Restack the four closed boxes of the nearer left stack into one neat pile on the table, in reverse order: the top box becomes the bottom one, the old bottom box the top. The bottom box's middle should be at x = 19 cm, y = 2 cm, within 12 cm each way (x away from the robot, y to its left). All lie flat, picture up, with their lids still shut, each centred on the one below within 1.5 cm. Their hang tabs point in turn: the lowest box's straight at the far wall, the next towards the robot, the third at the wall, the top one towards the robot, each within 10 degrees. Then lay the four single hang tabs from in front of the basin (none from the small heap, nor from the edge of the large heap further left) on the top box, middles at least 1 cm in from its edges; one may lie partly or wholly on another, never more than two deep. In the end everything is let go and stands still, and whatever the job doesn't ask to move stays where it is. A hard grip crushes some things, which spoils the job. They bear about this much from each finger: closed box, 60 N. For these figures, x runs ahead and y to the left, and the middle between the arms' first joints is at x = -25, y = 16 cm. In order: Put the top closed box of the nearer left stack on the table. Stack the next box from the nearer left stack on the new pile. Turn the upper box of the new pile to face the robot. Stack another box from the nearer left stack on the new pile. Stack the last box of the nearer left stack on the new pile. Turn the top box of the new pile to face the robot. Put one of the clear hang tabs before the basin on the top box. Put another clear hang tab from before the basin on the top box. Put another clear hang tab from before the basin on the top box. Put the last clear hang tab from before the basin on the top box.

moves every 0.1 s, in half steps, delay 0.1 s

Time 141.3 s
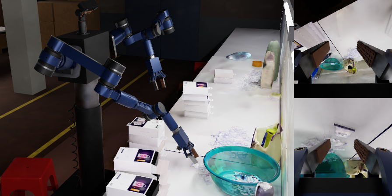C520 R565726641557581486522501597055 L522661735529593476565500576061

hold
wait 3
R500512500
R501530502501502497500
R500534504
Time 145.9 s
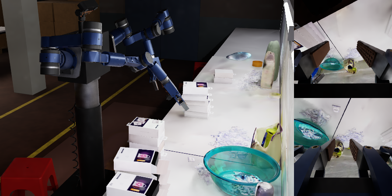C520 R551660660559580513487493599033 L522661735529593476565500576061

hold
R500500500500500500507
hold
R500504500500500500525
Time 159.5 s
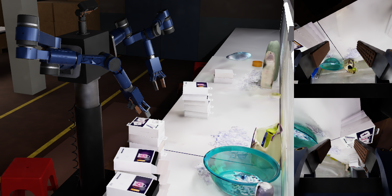C520 R497659634538585537430501571054 L522661735529593476565500576061

done
